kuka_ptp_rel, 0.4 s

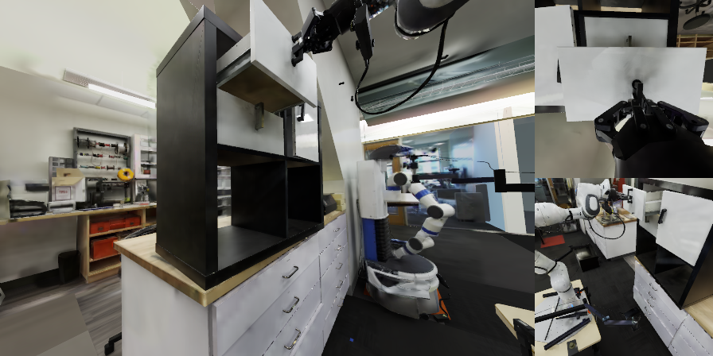R joints -3 -30 5 -120 -24 170 29, 577 54 664, 98 -5 -17, 5 100 4, 12. Camera 391 519 265, 56 -82 5, -82 -57 -5

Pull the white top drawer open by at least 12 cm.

PTP_REL {A1 0.60, A2 0.97, A3 -0.46, A4 0.95, A5 0.38, A6 -0.27, A7 -0.42}
GRIP(30.7)
